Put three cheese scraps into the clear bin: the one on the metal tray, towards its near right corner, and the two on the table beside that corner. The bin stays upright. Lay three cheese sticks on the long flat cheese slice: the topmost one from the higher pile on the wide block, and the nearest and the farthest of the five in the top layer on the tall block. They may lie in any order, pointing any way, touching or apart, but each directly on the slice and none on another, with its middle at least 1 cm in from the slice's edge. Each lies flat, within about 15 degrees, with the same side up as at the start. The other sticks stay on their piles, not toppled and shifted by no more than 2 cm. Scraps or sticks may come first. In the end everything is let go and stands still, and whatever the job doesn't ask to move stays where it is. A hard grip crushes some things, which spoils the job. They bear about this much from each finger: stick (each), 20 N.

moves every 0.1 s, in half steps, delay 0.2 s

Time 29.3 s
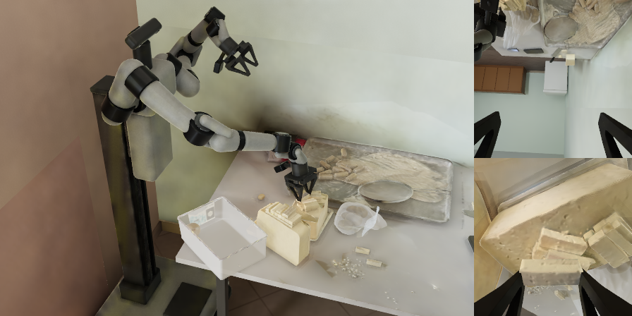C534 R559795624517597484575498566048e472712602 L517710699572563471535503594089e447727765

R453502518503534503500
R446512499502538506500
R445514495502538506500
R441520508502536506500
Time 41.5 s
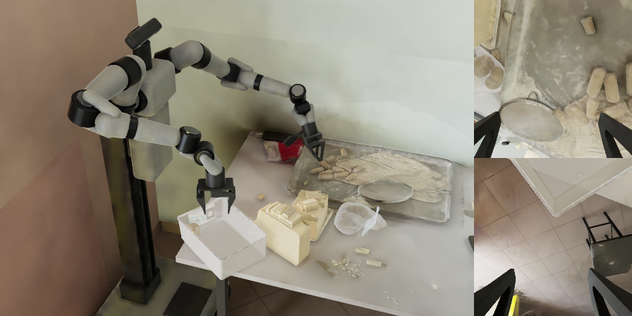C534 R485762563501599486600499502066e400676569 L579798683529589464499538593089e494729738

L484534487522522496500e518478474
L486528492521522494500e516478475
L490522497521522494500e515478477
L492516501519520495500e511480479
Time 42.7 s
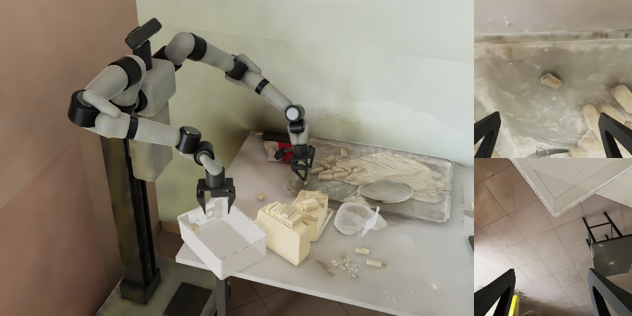C534 R485762563501599486600499502066e400676569 L570815684525596490535500594089e500719727

L504496499
L504496499
L504496499
hold
hold
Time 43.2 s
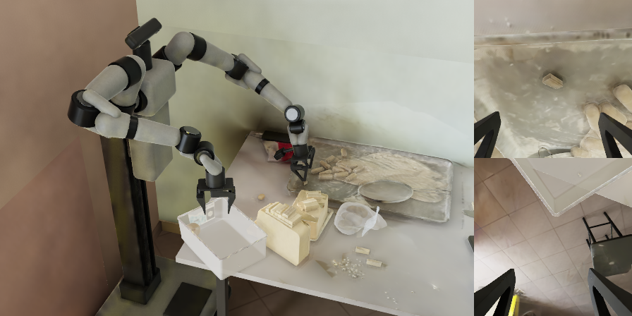C534 R485762563501599486600499502066e400676569 L570815684526596490535500594089e500719727

hold
hold
L500506500501484502460
L500510500501468504460
L498514501500462504460
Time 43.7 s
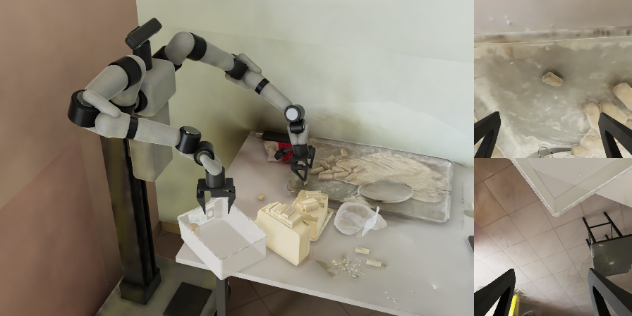C534 R485762563501599486600499502066e400676569 L570815684526596491534500594082e500719727

L496518500500464504480
L492520501500464506495
L491518499500462506500
L494516496498462507500
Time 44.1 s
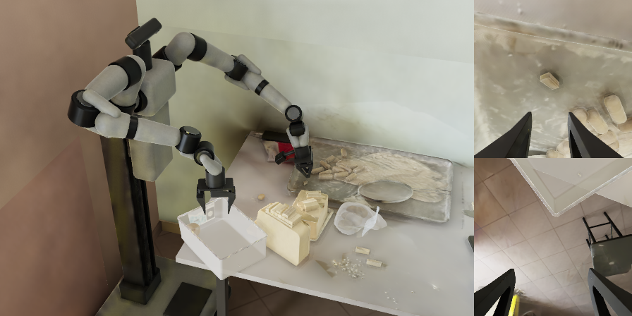C534 R485762563501599486600499502066e400676569 L571816685526597498509500600032e500720727

L492516495498464507500
L492516497500464504500
L491518499500464506500
L490518497500476506500
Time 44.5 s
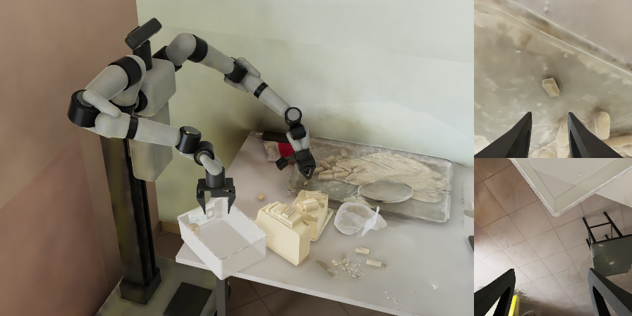C534 R485762563501599486600499502066e400676569 L571818685523597504482500598032e500723727

L492518497499490503500
L493520498499494503500
L494518502500496504500
L495514498
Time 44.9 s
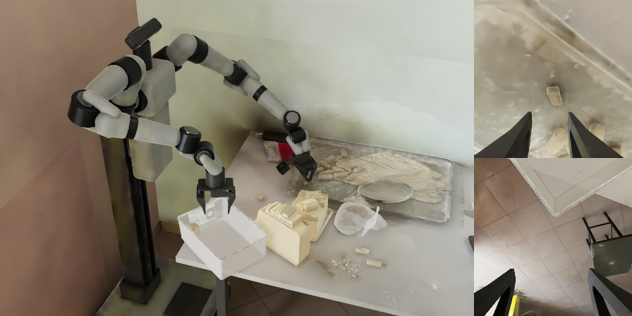C534 R485762563501599486600499502066e400676569 L571821684521597507469500595032e499725726

L494514496
L492518497
L492522497
L492520497
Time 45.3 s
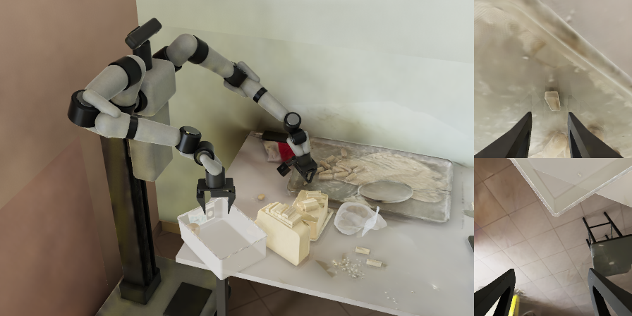C534 R485762563501599486600499502066e400676569 L571823685521598507467500594032e499726725

L492518495
L492518497
L492520497
L492514497
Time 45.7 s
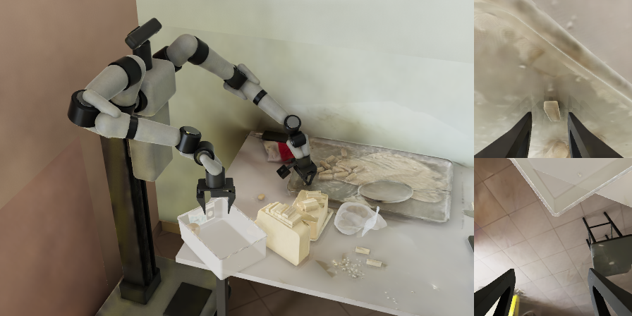C534 R485762563501599486600499502066e400676569 L571825685521598508467500594032e499728723

L492508495
L492508495
L492508495
L492508495
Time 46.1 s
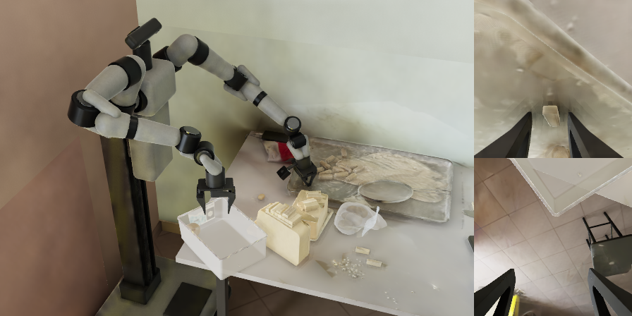C534 R485762563501599486600499502066e400676569 L571827685521598508467500594032e499728723

L492508495
L492508497
L500500500500500500500
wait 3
L500500500500500500495
L500500500500500500495
L500502500500500500492
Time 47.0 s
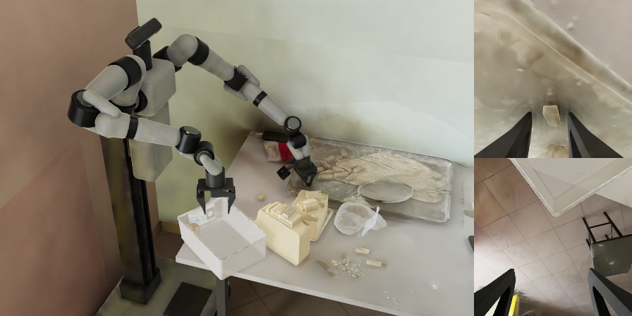C534 R485762563501599486600499502066e400676569 L571827685520598508467500594032e499728723

L500500500500500500492
L500500500500500500492
L498500501500500500492
L498500501500500500492
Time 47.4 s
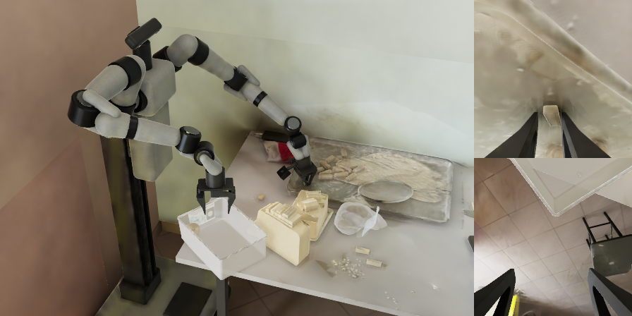C534 R485762563501599486600499502066e400676569 L571827685520598508467500594020e499729723

L501500502500500500494
L500500500500500500495
L499500498500500500495
L499500498500500500495
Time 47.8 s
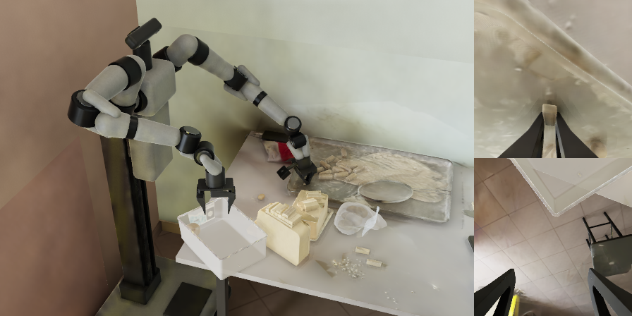C534 R485762563501599486600499502066e400676569 L571827685520598508467499594010e499728723

L499500498500500500495
L499500498500500500495
L500476500500500500506
L500454500
L489428498501514502500
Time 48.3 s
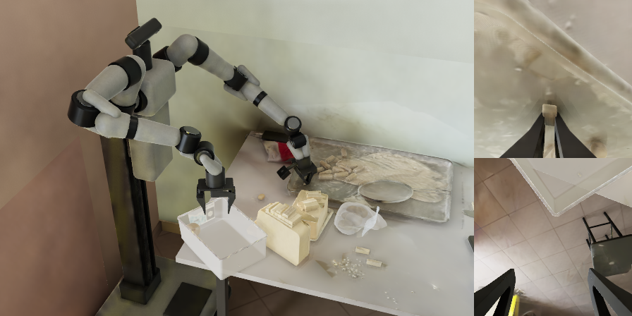C534 R485762563501599486600499502066e400676569 L571826685520598507467500595009e499728723

L485410499503526503500
L473426485505530502500
L467452470505526502500
L467474474503520503500
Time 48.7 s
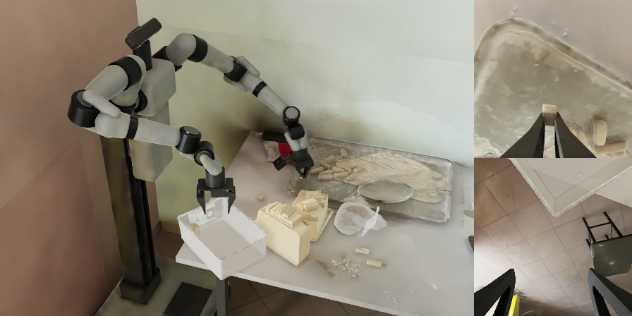C534 R485762563501599486600499502066e400676569 L566814681519598504480500598009e499721729

L465482470501516504500
L463480465503516503500
L458476456503518501500
L474482471503512501500
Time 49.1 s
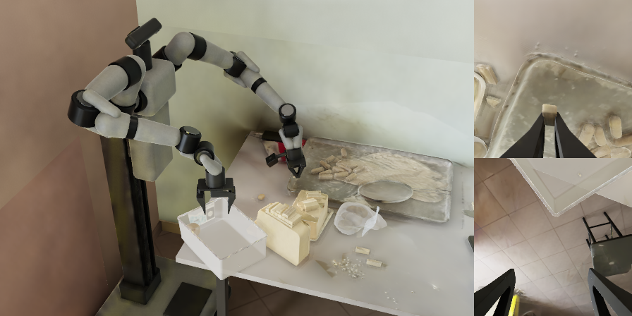C534 R485762563501599486600499502066e400676569 L559810674517599502493499600009e499718730

L475484473503512501500
L466484468503514501500
L454480451501520504500
L472484466501512502500
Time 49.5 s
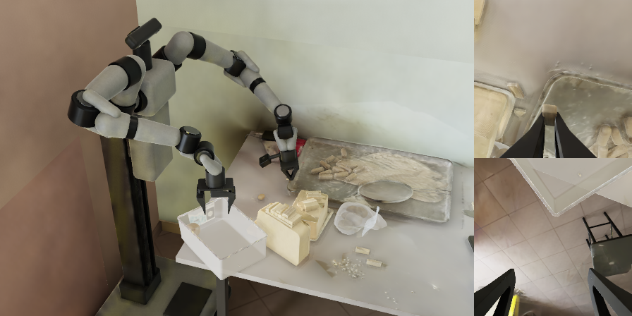C534 R485762563501599486600499502066e400676569 L551807666515599501505498600009e499717729

L474484465500512500500
L464484460503516501500
L453482449503520503500
L471482462501514502500
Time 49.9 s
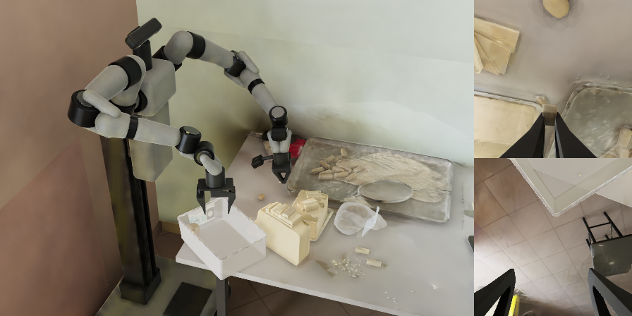C534 R485762563501599486600499502066e400676569 L543805658513599500515498599009e500716728

L474482465500512500500
L464482460503516501500
L451482450503520503500
L467484459501514502500
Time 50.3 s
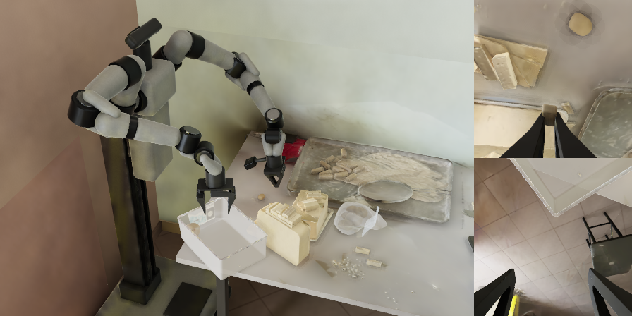C534 R485762563501599486600499502066e400676569 L536803650512599499525498597009e501717725

L471484464500514500500
L464484462503516501500
L453482449503520503500
L467482459501514502500
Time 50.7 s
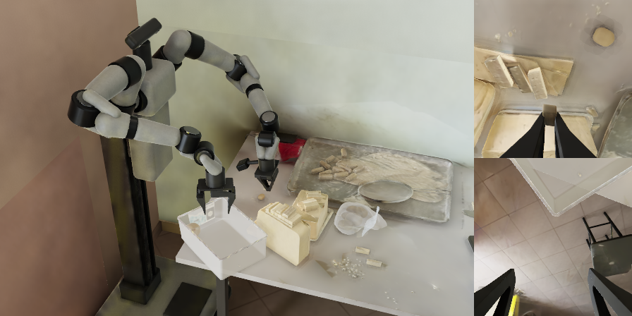C534 R485762563501599486600499502066e400676569 L528801641509600499535498594009e502717720

L471484464500514500500
L465486464503518501500
L454484451501524504500
L453484443501520502500
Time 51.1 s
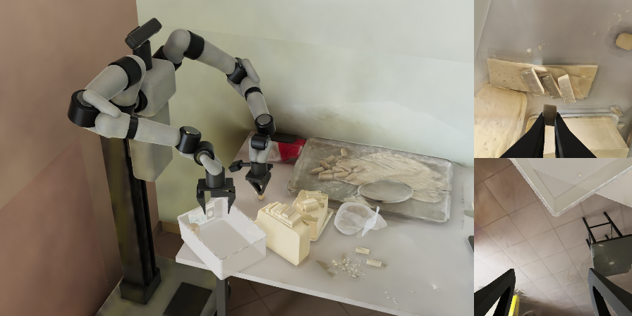C534 R485762563501599486600499502066e400676569 L520799632507600498545499589009e503718715

L457490448502516499500
L458492452503512501500
L459494449503510501500
L460498447502508499500
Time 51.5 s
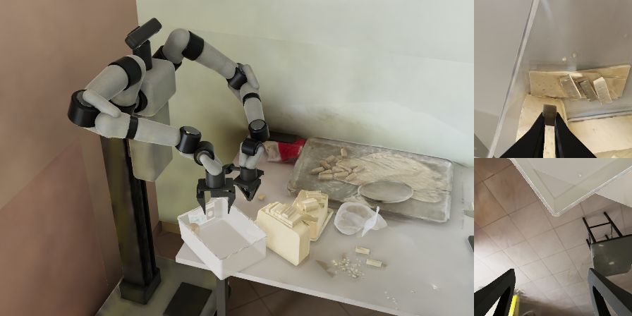C534 R485762563501599486600499502066e400676569 L510797621505600497557500582009e504720706

L455502442500508500500
L471500464
L476516471503506501500
L476532464504506499500
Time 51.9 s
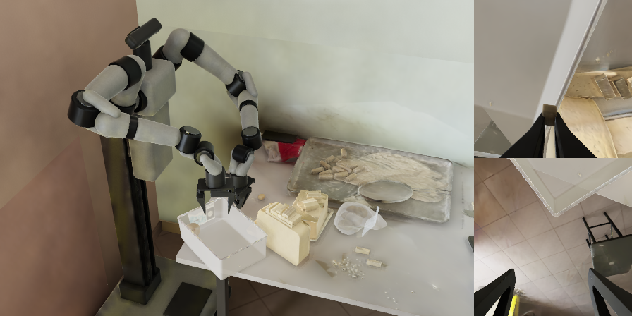C534 R485762563501599486600499502066e400676569 L501796610503600496562501578009e503723696

L461538455502508499500
L463546465501508502500
L483560479
L493568494
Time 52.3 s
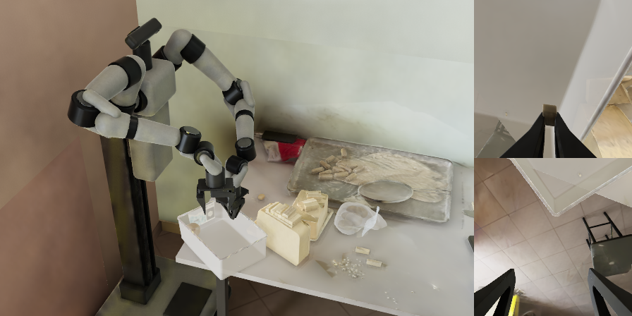C534 R485762563501599486600499502066e400676569 L496802603503600497565500576009e500727689

L493546498
L492534497
L496532495
L498536501
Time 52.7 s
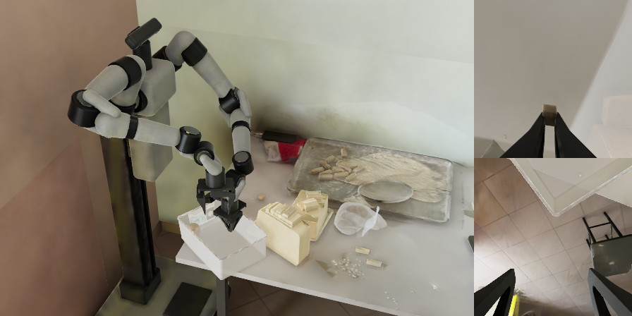C534 R485762563501599486600499502066e400676569 L494813601502600498565500576009e497732684

L500530504
L498522501
L498518501
L499516503
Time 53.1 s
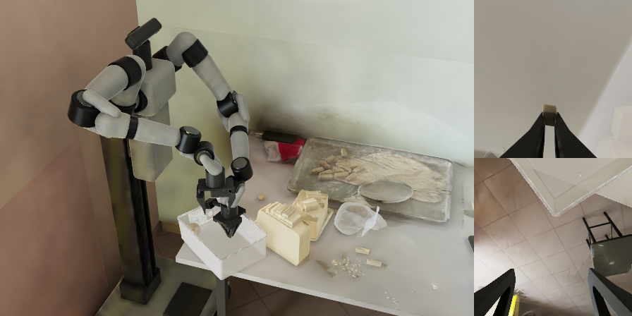C534 R485762563501599486600499502066e400676569 L494819600502600498565500576009e495735682

L501514504
L501514502
L501514502
L501512502
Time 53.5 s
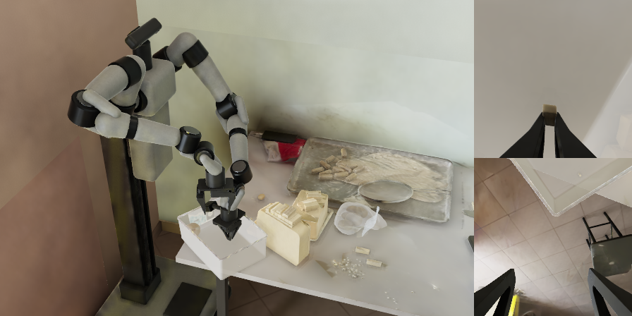C534 R485762563501599486600499502066e400676569 L494822600502600498565500576009e494736681

L501506502
hold
hold
hold
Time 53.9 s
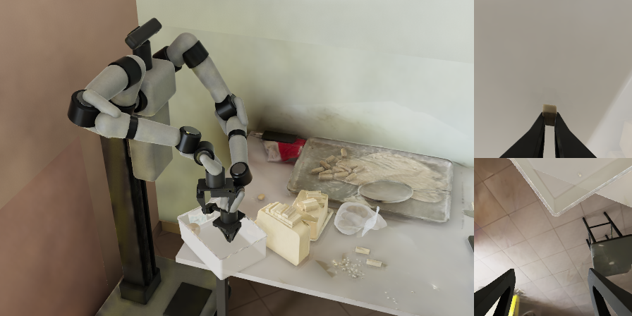C534 R485762563501599486600499502066e400676569 L494824600502600498565500576009e494736680

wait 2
L501500502499500498524
L501500502499500498524
L503500501500500500515
L504500500
hold
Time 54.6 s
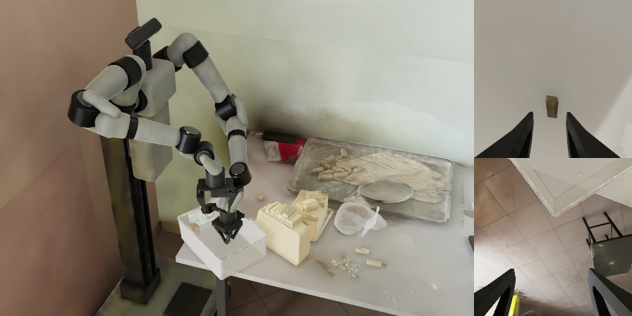C534 R485762563501599486600499502066e400676569 L493824600502600498566500575030e494736680

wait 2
L503454501
L503408501
L514386508
L523388515
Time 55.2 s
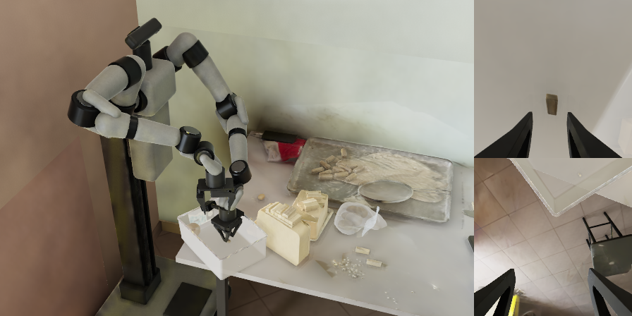C534 R485762563501599486600499502066e400676569 L492819601501600498566501575031e495735682

L544418548502490495500
L563440570501484491500
L567474581502484493500
L563494575502486495500
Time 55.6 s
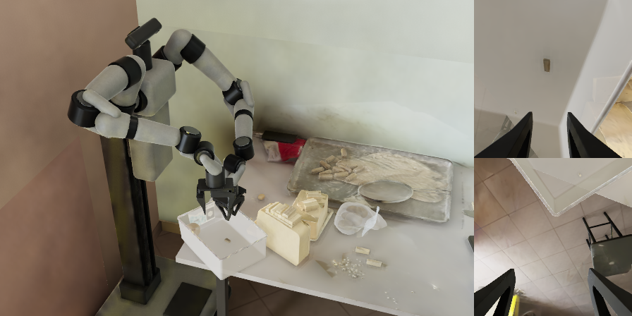C534 R485762563501599486600499502066e400676569 L496798604503600496565502576031e501726691

L552500564501488497500
L531496535499492498500
L536498533499492496500
L542500542497490497500
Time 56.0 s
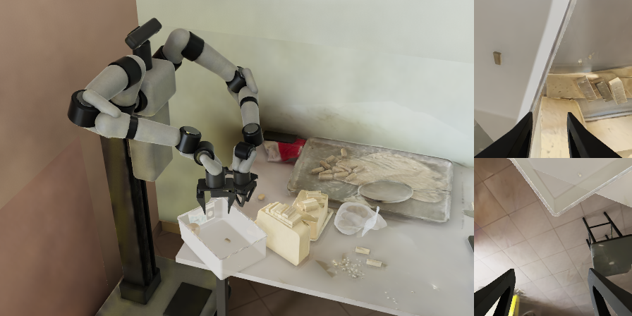C534 R485762563501599486600499502066e400676569 L507797618507600498558498582031e503721704

L557502555498486494500
L543502541500490496500
L537504535499490496500
L543504535496488495500
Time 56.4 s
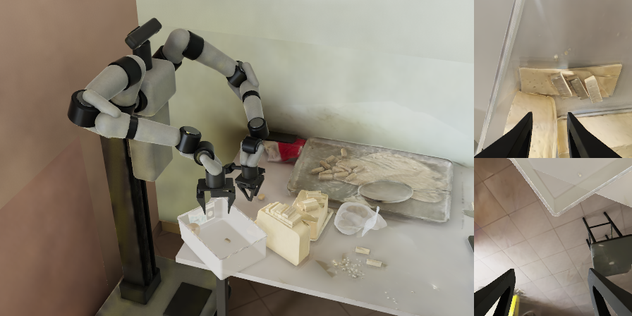C534 R485762563501599486600499502066e400676569 L515797627509600497552498585031e503719711

L559508553498484494500
L541508540500490496500
L536510538499490498500
L543510539497488497500
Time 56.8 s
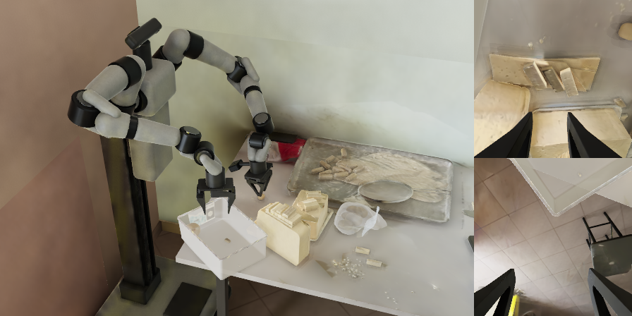C534 R485762563501599486600499502066e400676569 L522797632512599495547499588031e503717716

L557512555500484494500
L539512541501488497500
L535512536499490498500
L543512539497488497500
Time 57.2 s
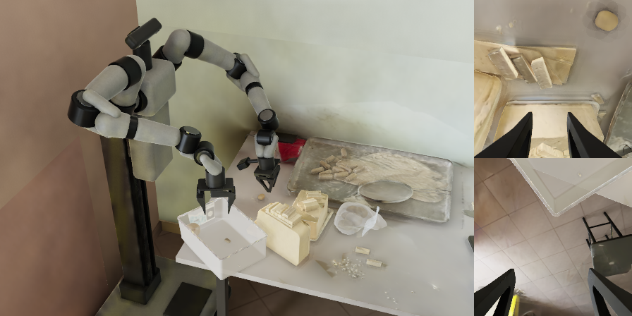C534 R485762563501599486600499502066e400676569 L531799640515599495540499591031e502716721

L555516556499484496500
L538514543501488497500
L534524532500490496500
L541534529499488496500
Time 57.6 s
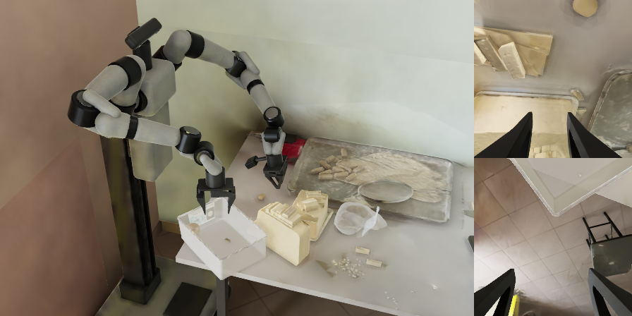C534 R485762563501599486600499502066e400676569 L539801647518598494533500594031e501715725

L546540536499486496500
L527526522499490498500
L515526507497494499500
L517528500497496499500
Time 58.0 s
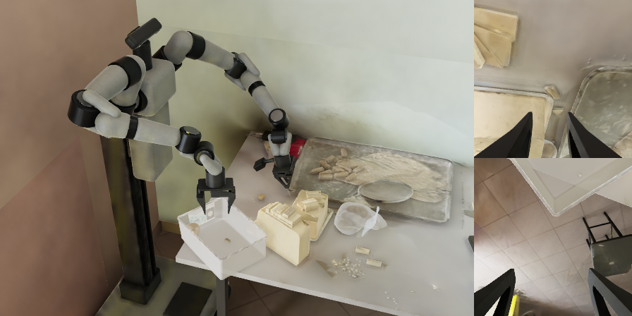C534 R485762563501599486600499502066e400676569 L548807656522598496525498597031e500717726

L516532503498494501500
L510528503
L507520497497498499500
L506514498
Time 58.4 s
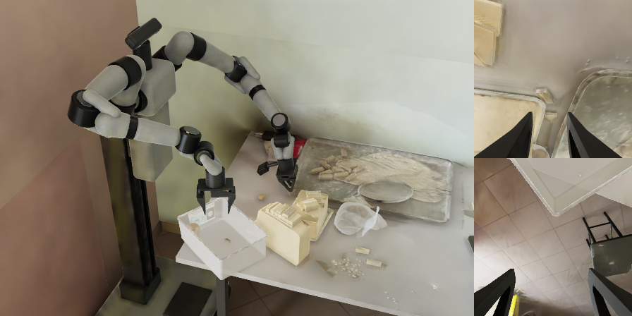C534 R485762563501599486600499502066e400676569 L552812657523597496521499598031e500720724

L504514499500498500500
L506514500
L506512498498496501500
L503512497
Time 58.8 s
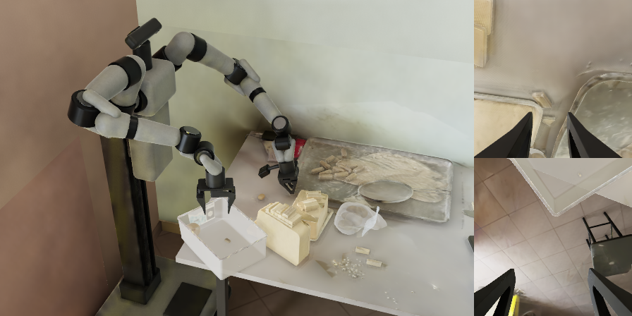C534 R485762563501599486600499502066e400676569 L553815658523597496521499598031e500722723

L504512499
L503506497
L499504496
hold
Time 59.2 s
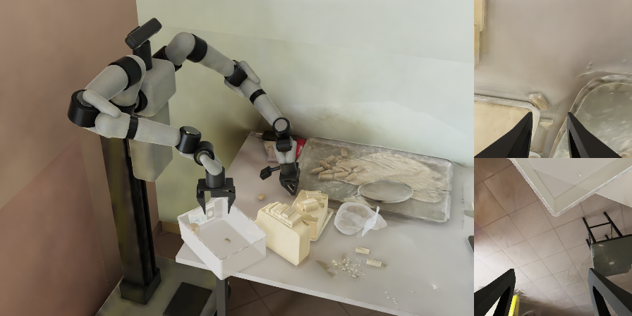C534 R485762563501599486600499502066e400676569 L555817658523597496519500598031e500724722

hold
hold
hold
hold
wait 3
